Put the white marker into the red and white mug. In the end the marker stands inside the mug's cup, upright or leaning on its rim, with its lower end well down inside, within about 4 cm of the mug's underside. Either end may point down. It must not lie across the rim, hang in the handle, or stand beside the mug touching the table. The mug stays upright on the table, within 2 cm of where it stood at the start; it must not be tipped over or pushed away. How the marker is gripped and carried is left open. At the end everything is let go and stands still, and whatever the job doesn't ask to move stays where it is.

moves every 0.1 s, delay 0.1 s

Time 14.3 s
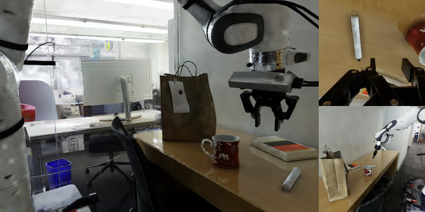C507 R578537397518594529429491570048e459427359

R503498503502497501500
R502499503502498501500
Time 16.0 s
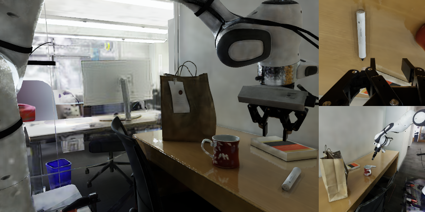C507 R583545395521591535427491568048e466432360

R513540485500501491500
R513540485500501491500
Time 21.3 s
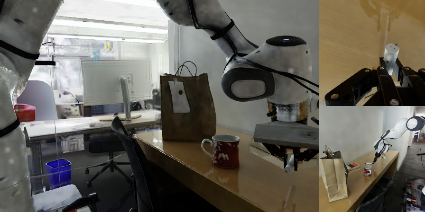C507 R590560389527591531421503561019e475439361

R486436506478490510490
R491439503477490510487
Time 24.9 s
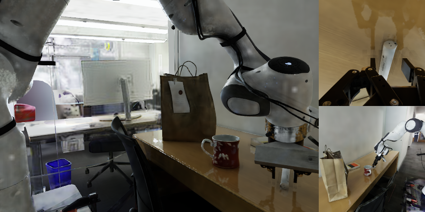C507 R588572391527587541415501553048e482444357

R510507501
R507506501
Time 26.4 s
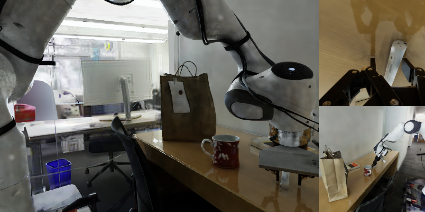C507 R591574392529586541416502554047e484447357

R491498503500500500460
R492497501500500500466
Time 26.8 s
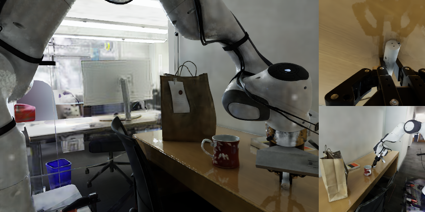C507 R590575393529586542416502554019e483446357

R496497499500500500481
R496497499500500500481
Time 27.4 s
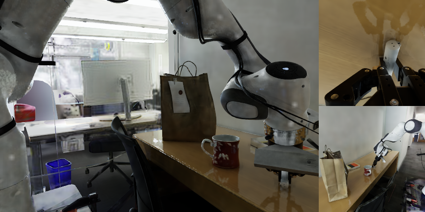C507 R589574392529586541416502554019e482445357

R494452502490496505490
R490440504485494508490
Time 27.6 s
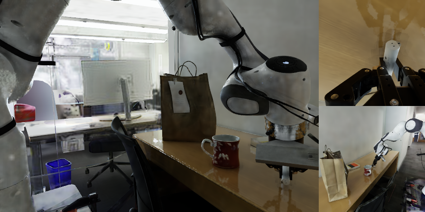C507 R590570392529587540415504553019e481443357

R486435506480494510490
R483435506478494511490
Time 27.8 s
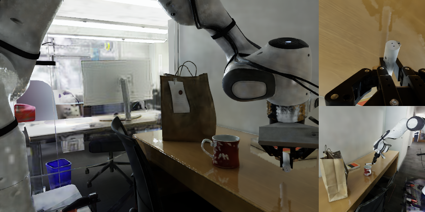C507 R589561393525591535413505548019e476439359

R485437505477494511490
R489439502477494511490
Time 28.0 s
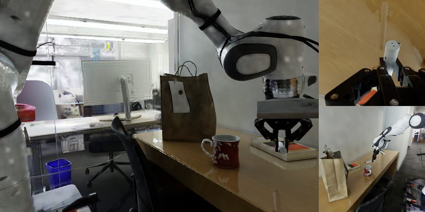C507 R586550395519595526410506543019e470435361

R492441500476494510490
R494443498475494509490
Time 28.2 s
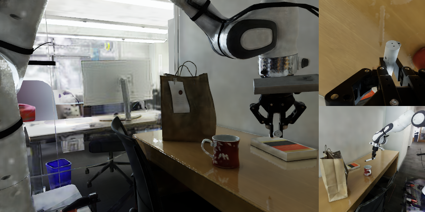C507 R583540396513598517407505538019e466432362

R488453503474495509490
R482463509473495508490
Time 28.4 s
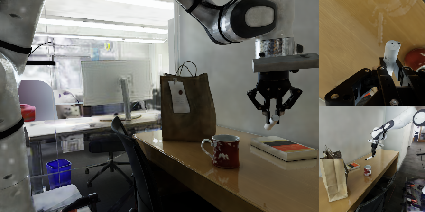C507 R580532397507599508405505532019e464431363

R475479515475495507490
R471490518476496506490
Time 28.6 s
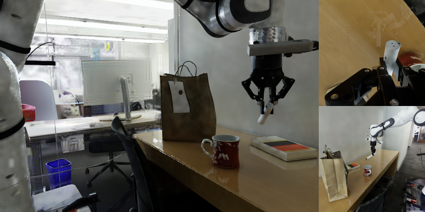C507 R576526399503600497404503527019e463431365

R474496515479497505490
R476499513480498504490
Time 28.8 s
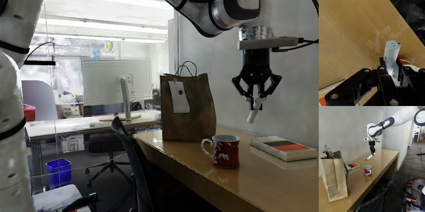C507 R570524403499599488402502522020e462431367

R481499510482499503490
R485499509483500502490
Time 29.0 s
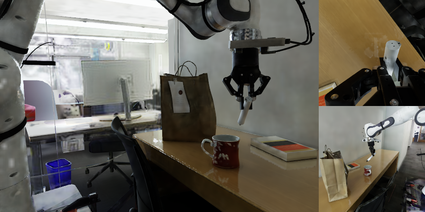C507 R564524406496598481402500519020e460431369

R490499508485500501490
R495499506486501500490
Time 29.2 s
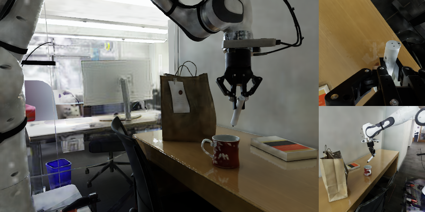C507 R560524408495597475401499517020e460431371

R498498505488501499490
R501498503489502498490
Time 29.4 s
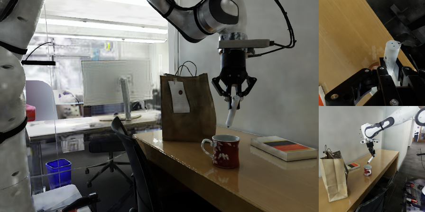C507 R557525409494596472401498515020e459431372

R502498503490502498490
R503498502490502498490
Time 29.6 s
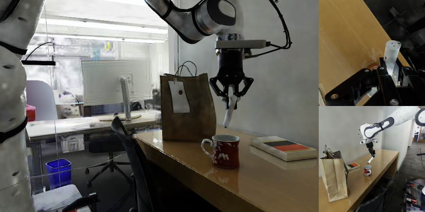C507 R556525410493595469401497514020e459431373

R503498503490502498490
R503498503490502498490
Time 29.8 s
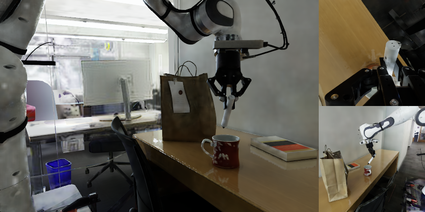C507 R554525411493594468401497513020e459431373

R505498502491503498490
R508498501492503497490
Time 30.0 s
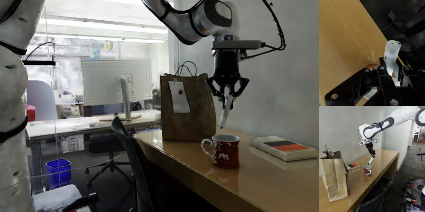C507 R553525412492594466401496512020e459432374

R510498499492503497490
R511498498493503496490
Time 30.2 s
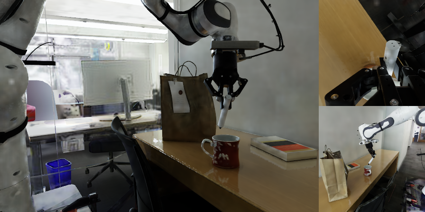C507 R552525412492593465401496512020e459432374

R511498499493504496490
R511498499493504496490
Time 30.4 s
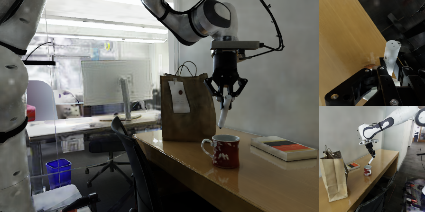C507 R553525412492593464401496512020e459432375

R510498500495503497490
R508498501497502498490
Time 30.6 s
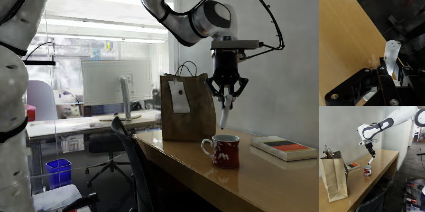C507 R553524411493592462401498514020e459433376

R506498501
R503498499
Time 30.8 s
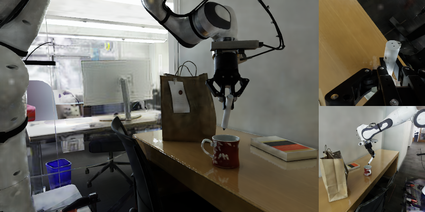C507 R555525412494592460401499515020e460434377

R501498499
R499499499
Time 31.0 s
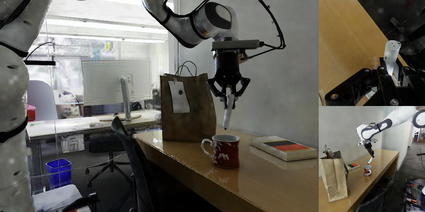C507 R555524412494591460401500516020e461434377

hold
R498500499
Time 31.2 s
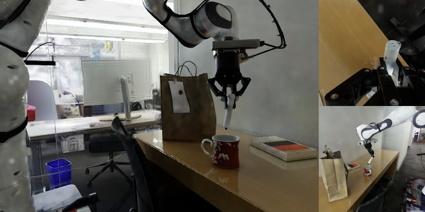C507 R556524412494591460401500516020e461435378

R498500500
R498500499
R498500499
R498500499
R498500499
R498500499
R499513506496499501490
R500527512492499502490
R501527512492499501490
R505534517490500501490
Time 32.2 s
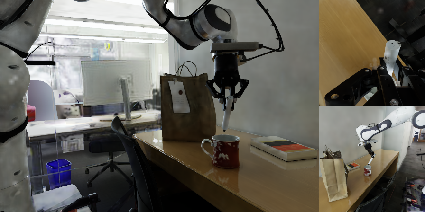C507 R554527413493590457401499515020e461436379

R509534518490500500490
R510530517491500500490
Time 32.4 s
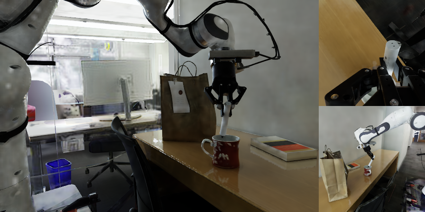C507 R554532414492588453401499514020e463439382

R511528515492501500490
R510524513494501500490
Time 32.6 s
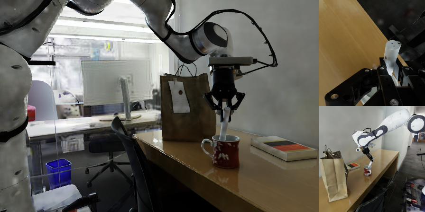C507 R554536416492586450401499514020e465442386

R510520511495501499490
R509517509496501499490
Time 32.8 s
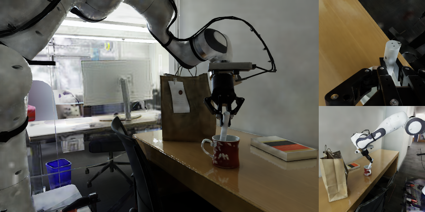C507 R554540418491585447401499514020e467446388

R507514508497501499490
R506512507
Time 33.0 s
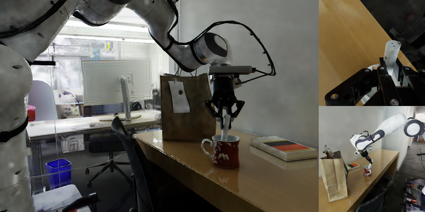C507 R555542418491584446401499514020e468448390

R506512506
R505512505
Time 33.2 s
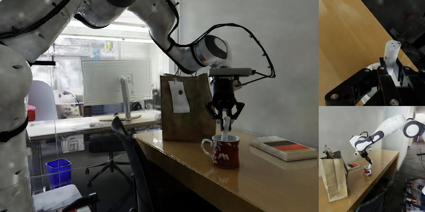C507 R555544419491583446401499514020e468449390

R505512505
R505511505
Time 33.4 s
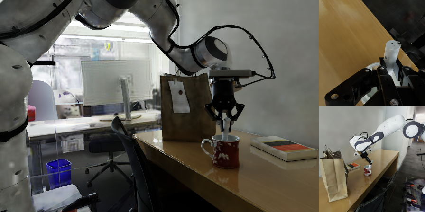C507 R555545419491583445401499514020e468450391

R506508505
R506507505
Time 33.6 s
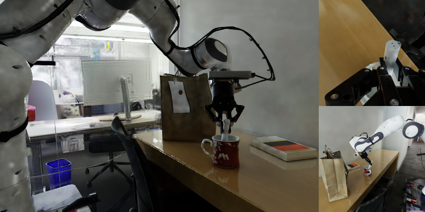C507 R555546419491583445401499514020e469450391

R506505505
R506505505
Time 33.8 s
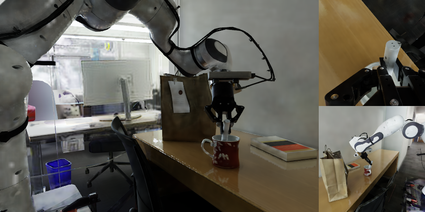C507 R555546419491583445401499514020e469450391

R506505505
R505505504
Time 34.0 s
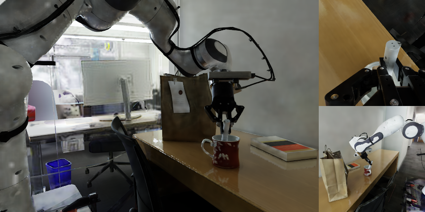C507 R555546420491583445401499514020e469451391

R504504502
R503503500
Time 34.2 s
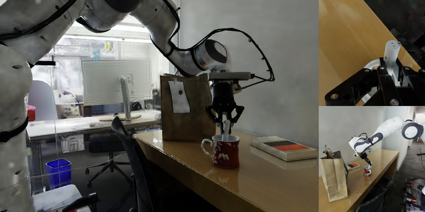C507 R556547420492583445401500514020e469451392

R502501499
hold
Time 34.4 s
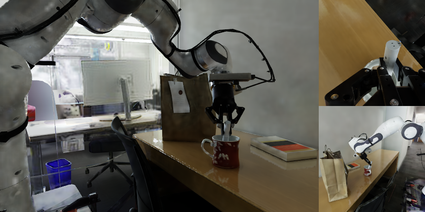C507 R556547420492583445401500515020e470452392

hold
hold
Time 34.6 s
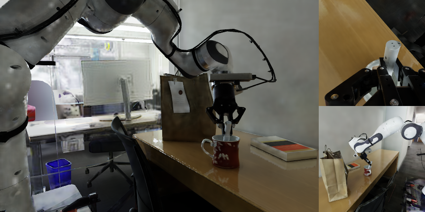C507 R557547420492583445401500515020e470452392

hold
hold
R499499500500500500540
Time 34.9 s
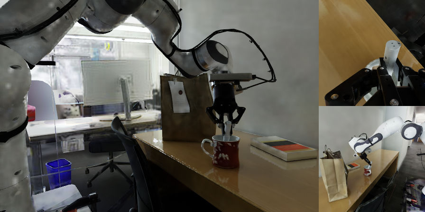C507 R557547420492583445401500515020e470452392

R499499500500500500540
R499499500500500500540
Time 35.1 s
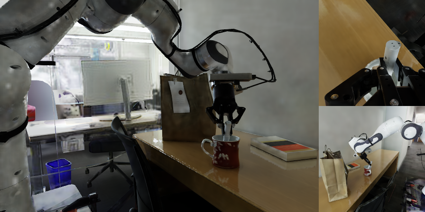C507 R557547420492583445401500515025e470452392

R499499500500500500533
R499499500500500500523
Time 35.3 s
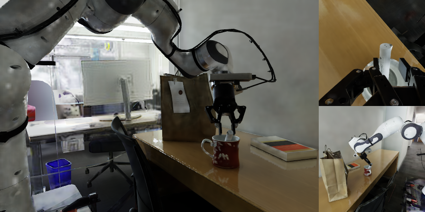C507 R557547420492583445401500515044e470452392

R499499500500500500514
hold
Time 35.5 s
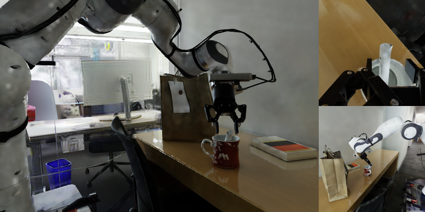C507 R557547420492583445401500515061e470452392

hold
hold
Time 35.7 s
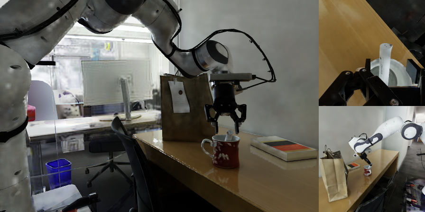C507 R557547420492583445401500515063e470452392

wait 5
R500487503
R500474507
R501458512
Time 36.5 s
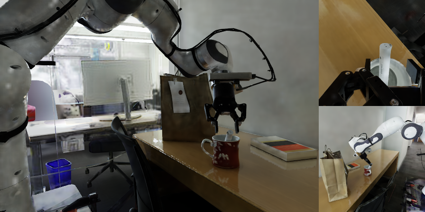C507 R557546421492583445401500515063e470452392

R502448515
R503443517
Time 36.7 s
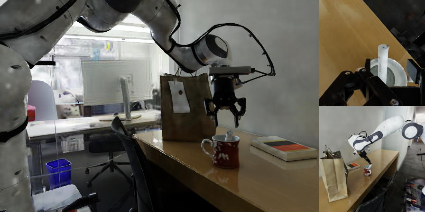C507 R557540422492583445401501516063e470451391

R504442518
R504461513
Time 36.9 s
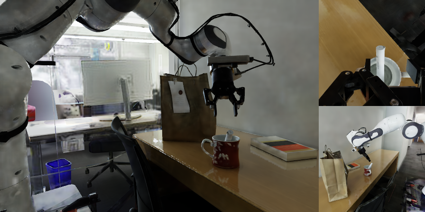C507 R556531425492583445401501517063e469451392

R505480509500498502500
R505497504499497502500
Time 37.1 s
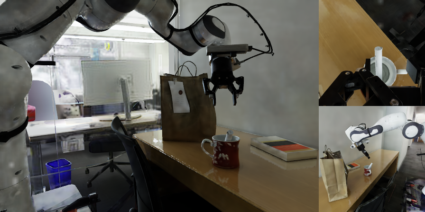C507 R556523427492584446401502517063e469451392

R505506502499497503500
R505508501499497503500
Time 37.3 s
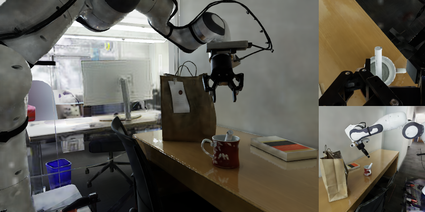C507 R557521427492584446401502517063e469451392

R504507501499498503500
R504505501
